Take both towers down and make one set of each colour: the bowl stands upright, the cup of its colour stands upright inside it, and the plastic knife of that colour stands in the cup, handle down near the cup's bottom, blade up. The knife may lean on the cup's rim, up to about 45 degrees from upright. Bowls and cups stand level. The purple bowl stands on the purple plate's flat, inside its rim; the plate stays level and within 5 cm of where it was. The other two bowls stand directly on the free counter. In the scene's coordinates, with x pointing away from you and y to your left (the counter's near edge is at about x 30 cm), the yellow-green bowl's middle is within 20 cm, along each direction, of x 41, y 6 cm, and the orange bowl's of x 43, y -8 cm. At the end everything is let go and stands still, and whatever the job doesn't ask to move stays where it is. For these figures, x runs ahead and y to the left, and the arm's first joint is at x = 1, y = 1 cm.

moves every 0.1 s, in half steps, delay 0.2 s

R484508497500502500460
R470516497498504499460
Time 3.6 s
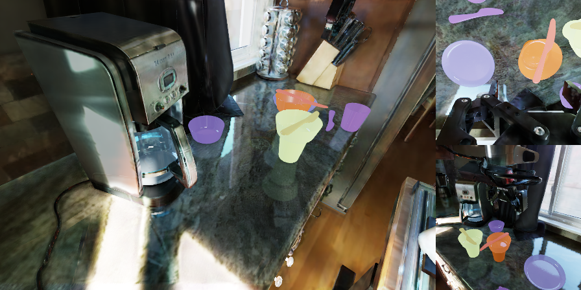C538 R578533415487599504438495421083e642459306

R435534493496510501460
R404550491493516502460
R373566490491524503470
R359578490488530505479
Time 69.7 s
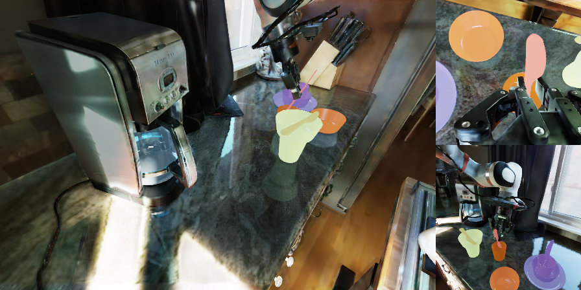C538 R563574405541588477455497411017e609469338

R500546500506502500490
R499542502506502500490
R499532502508502500490
R499522502508502500490
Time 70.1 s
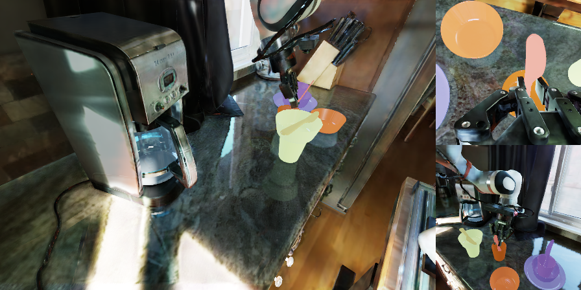C538 R563580405541588476455497411017e608470339

R500514500508500500514
R500508500508500500514
R502508501506500500514
R502508501506500500506
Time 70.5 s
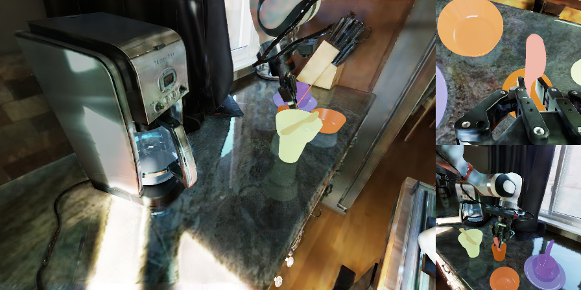C538 R563582405540588476455497411021e608471340

R503506499506500500500
R504502499
R504498499
R506494500
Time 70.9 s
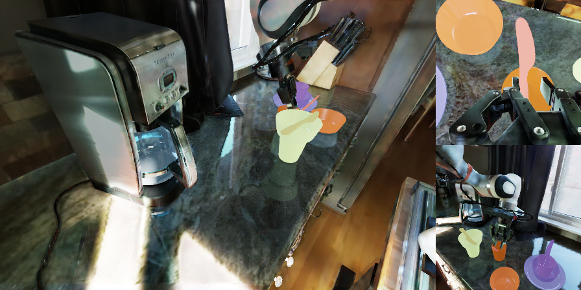C538 R562584405539589477454498411031e608471340

R504492499
R504494501
hold
hold
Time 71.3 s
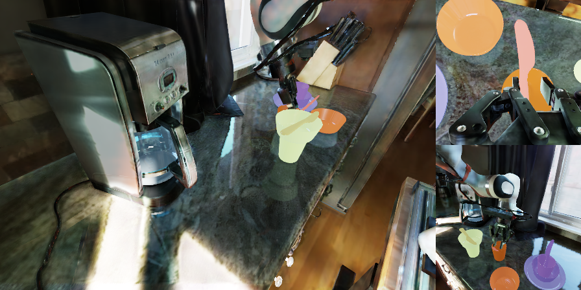C538 R563583405540589479454499411031e608470339

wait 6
R490486505
R482468509
R477450514503494511500
R477436514504488522500
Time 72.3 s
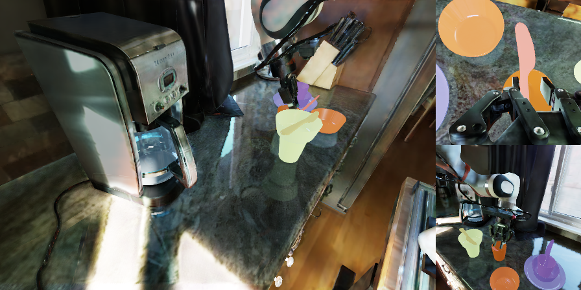C538 R563582405540589480455500411031e609470338

R482432524504478541500
R484434533503472557500
R496460541499470565500
R509484545497472564500
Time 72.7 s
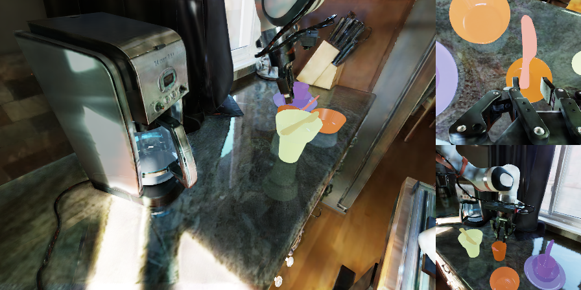C538 R557574410528595486462498407031e612467335

R512506535497476551500
R509520526496482539500
R501516511497486524500
R492508498497490516500
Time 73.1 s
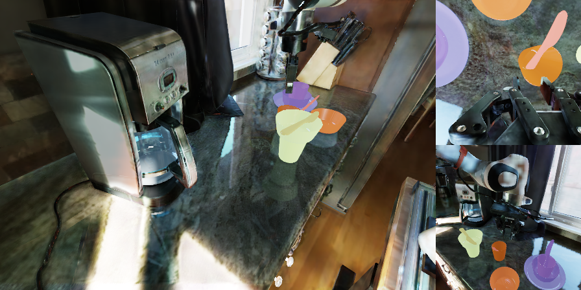C538 R559572418505599488474490404031e618464331

R489500495497494510500
R489498495498496508500
R490496493498496508500
R490496493498496508500
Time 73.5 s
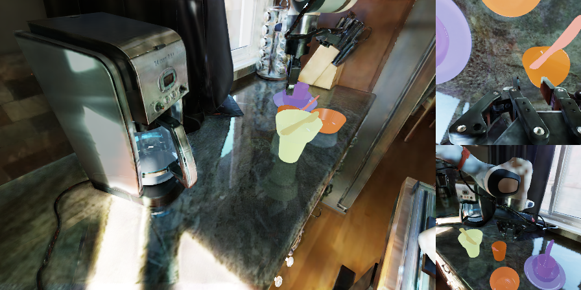C538 R560574419500599488477489403031e619464331

R494496494498498506500
R497496495
hold
hold
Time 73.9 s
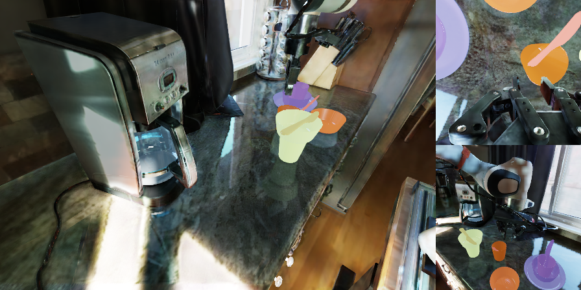C538 R559574418498599487479487403031e619464331

hold
hold
hold
hold
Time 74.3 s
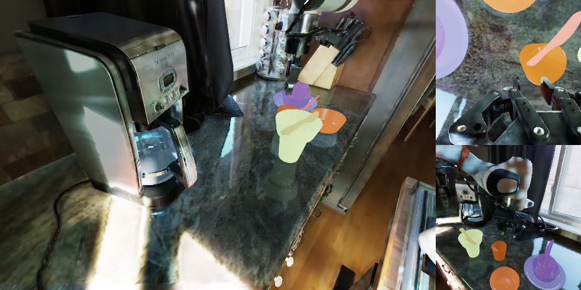C538 R559574418497599487479487403031e619464331

hold
R507516498
R514532494
R516552490
R516564488
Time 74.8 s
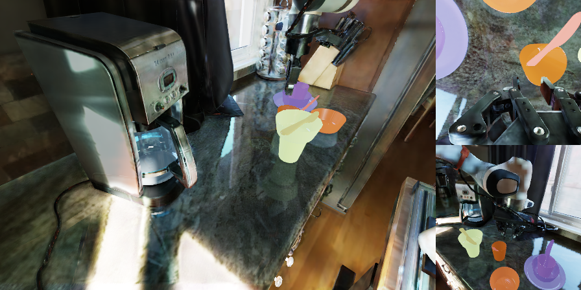C538 R559575418497599488479487403031e619464331

R509566490
R502564492
R499552497
R496542501
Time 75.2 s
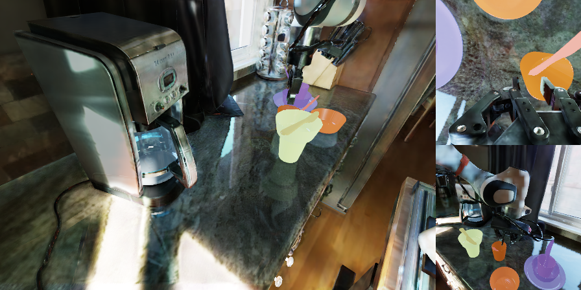C538 R562582416497599488479488403031e619464331

R492528504
R492520506
R490512505498498499469
R490508505498498499469
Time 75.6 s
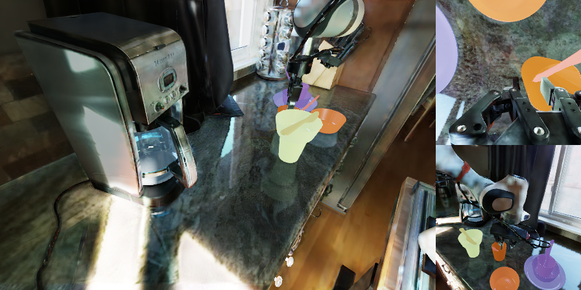C538 R562588415497599488479488403031e618465333

R490504505498498499472
R492502506498498499482
R492502506498500499491
R492502506
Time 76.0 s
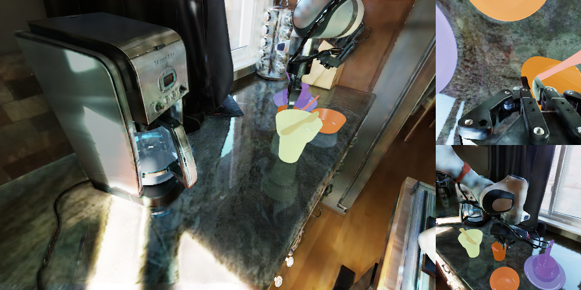C538 R562588415497599488479488403006e618465333

R492502506
R492502506
R492502506
R492502506
R492502506
R494504505
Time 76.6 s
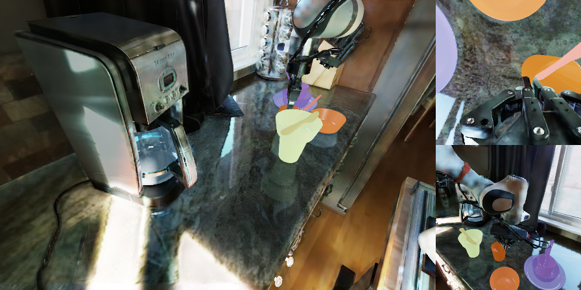C538 R562588415497599488479488403003e618465333

R497502501
hold
hold
hold
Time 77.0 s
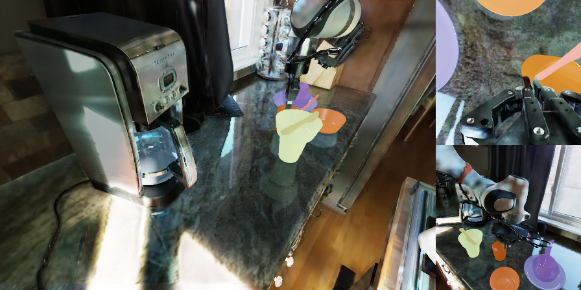C538 R561588416497599488479487403003e618465334

R503500497
hold
hold
hold
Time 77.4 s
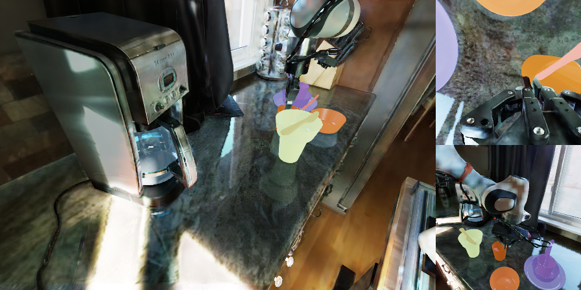C538 R561588416497599487479487403003e617465334

R503482499
R503466499
R512424502
R524384503
R560370508
